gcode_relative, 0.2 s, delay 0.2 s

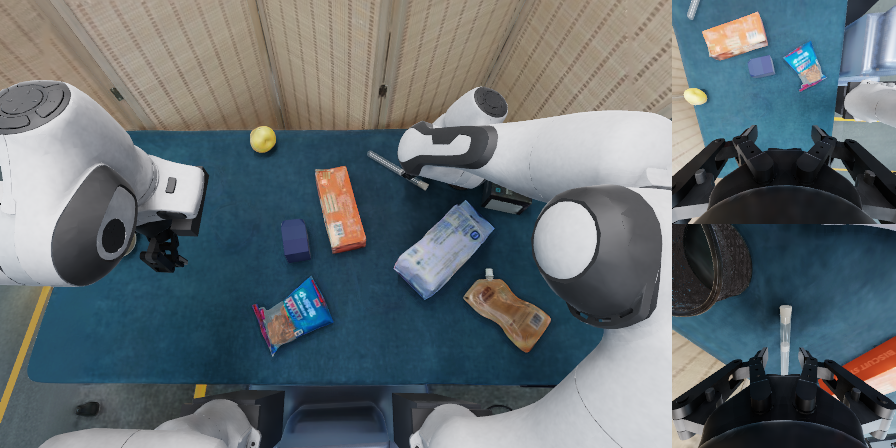R 644 -195 60, 18 25 -95, -81 58 0, 48. L 338 252 322, 3 1 -100, -100 1 -3, 85. Camera 130 -17 875, 39 3 -92, 2 -100 -2

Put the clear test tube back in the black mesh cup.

T1 G91 G1 X-0.8 Y1.0 Z-7.2
